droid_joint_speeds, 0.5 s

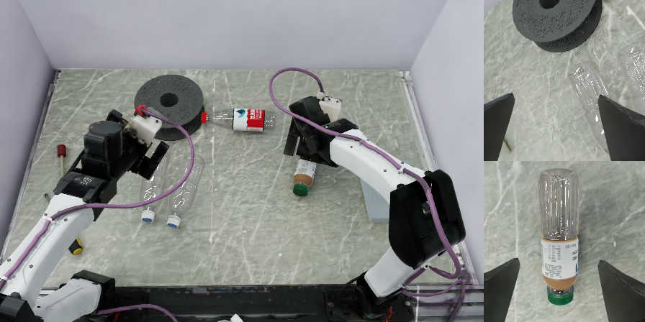R joints 25 94 67 -35 24 35, 359 -195 101, 57 -19 -80, -29 -96 2, 82. L joints -16 60 44 -12 -1 24, 332 229 189, 85 -23 -47, -43 -83 -37, 88. Camera -176 13 948, 52 -3 -86, -2 -100 2

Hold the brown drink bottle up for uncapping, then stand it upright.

[0.02, 0.12, -0.27, 0.37, 0.01, 0.02, 0.07, 0.00, 0.01, 0.00, 0.00, 0.01, 0.00, 0.00]
